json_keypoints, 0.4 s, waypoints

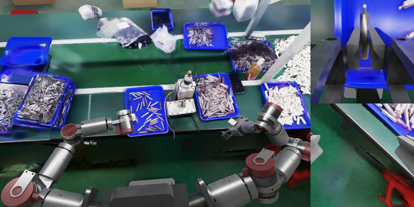R 319 -462 203, 31 2 -95, 62 -76 18, 82. L 441 84 58, 21 -2 -98, 8 -100 4, 10. Camera -16 -35 1322, 42 -3 -91, -8 -100 -1
{"right": {"points": [282.1, -464.8, 317.7, 287.2, -423.1, 194.3, 350.5, -500.7, 212.7]}, "left": {"points": [415.7, 87.0, 175.2, 441.7, 69.4, 58.4, 439.4, 98.9, 57.2]}}

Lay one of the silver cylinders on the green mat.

{"right": {"points": [282.1, -464.7, 317.7, 287.3, -423.1, 194.3, 350.5, -500.8, 212.7]}, "left": {"points": [447.2, 231.3, 154.1, 469.9, 219.2, 36.5, 469.4, 239.2, 36.0]}}
